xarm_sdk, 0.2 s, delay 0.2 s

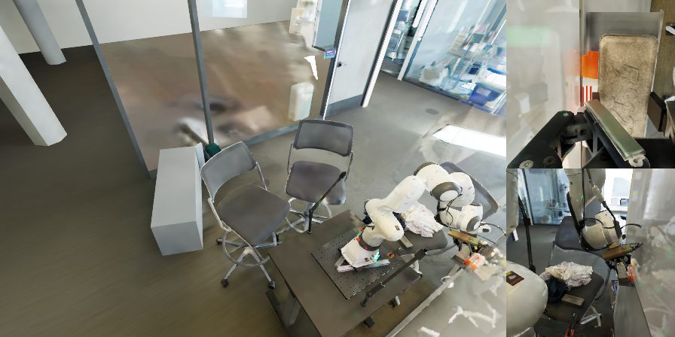R 469 -298 151, 5 -38 -93, -7 92 -38, 50. Camera -1005 -416 1484, 33 67 -66, 90 -44 0
arm.set_servo_cartesian([469.4, -298.2, 150.8, -157.8, 0.8, -175.1])
arm.set_gripper_position(485)

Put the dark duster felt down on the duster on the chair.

arm.set_servo_cartesian([466.9, -296.2, 178.9, -158.2, -0.2, -175.6])
arm.set_gripper_position(93)
